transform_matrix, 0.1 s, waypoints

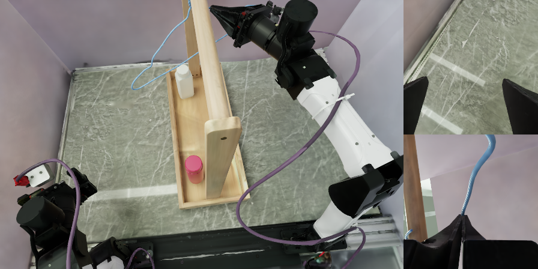R 508 -35 465, 78 62 1, -18 25 -95, 3. L 204 413 183, 79 43 -44, 47 -88 0, 86. Camera 46 33 833, 40 -2 -92, -8 -100 -2
right matrix: 0.594 -0.182 0.784 0.508 -0.743 0.250 0.621 -0.035 -0.309 -0.951 0.013 0.465; gripper: 0.003
left matrix: 0.382 0.475 0.793 0.204 0.210 -0.880 0.426 0.413 0.900 0.004 -0.436 0.183; gripper: 0.086

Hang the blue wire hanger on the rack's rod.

right matrix: 0.605 -0.179 0.776 0.504 -0.742 0.226 0.631 -0.037 -0.288 -0.957 0.004 0.460; gripper: 0.000
left matrix: 0.382 0.465 0.799 0.204 0.203 -0.885 0.419 0.414 0.902 0.002 -0.433 0.183
